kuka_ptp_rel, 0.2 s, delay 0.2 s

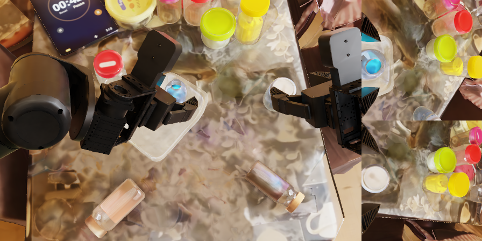R joints -7 -45 -1 -132 -107 73 -61, 415 -227 117, 62 16 -77, 26 -97 1, 73. L joints -61 42 -67 -119 101 54 45, 434 -5 103, 46 -45 -76, -70 -71 0, 69. Camera 146 18 746, 33 -4 -94, -11 -99 0

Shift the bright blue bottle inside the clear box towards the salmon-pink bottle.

R: GRIP(73.7)
L: GRIP(28.5)
